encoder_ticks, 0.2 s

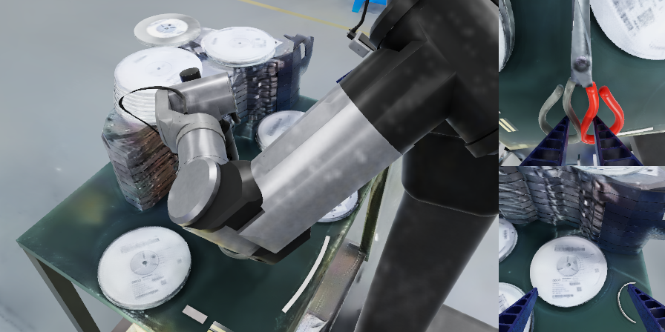R joints 49 -21 13 -143 -6 30 -88, 243 -229 147, 81 10 -58, 14 -99 3, 103. L joints -40 37 -44 -94 57 102 51, 266 177 62, -24 4 -97, -20 -98 0, 28. Camera -21 601 733, 37 -61 -70, -86 -51 -1
2601,1808,2192,419,1978,2389,1050,103,1593,2470,1551,984,2694,3208,2627,28

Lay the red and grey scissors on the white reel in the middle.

2601,1808,2192,419,1978,2389,1050,103,1499,2417,1462,1055,2672,3211,2823,14
